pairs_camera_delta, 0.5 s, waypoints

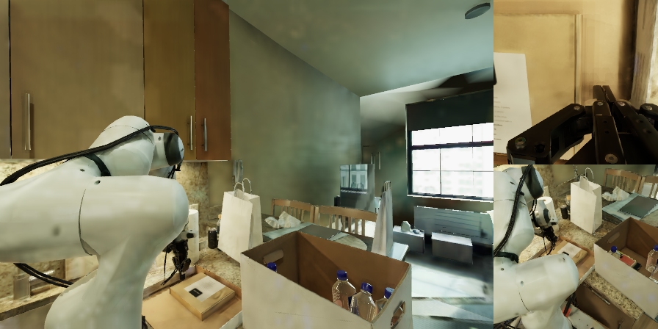R -298 520 918, 11 99 -11, -75 16 65, 0. Camera 547, -2 -100 0

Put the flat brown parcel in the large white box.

position x=-1 y=+24 z=+7 rotation rx=+1.1 ry=+0.1 rz=+0.1 grip=+1
